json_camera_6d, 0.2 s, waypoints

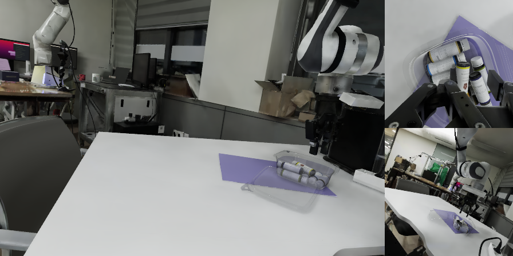R 379 69 730, -11 98 19, -90 -2 -44, 45. Camera 278, 12 -97 -20
{"arm": {"position": [0.379, 0.069, 0.730], "rotation": [0.430, 0.218, -0.876, -0.896, -0.018, -0.444], "gripper": 0.045}}

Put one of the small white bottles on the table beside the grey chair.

{"arm": {"position": [0.380, 0.074, 0.742], "rotation": [0.435, 0.235, -0.869, -0.891, -0.023, -0.453], "gripper": 0.045}}
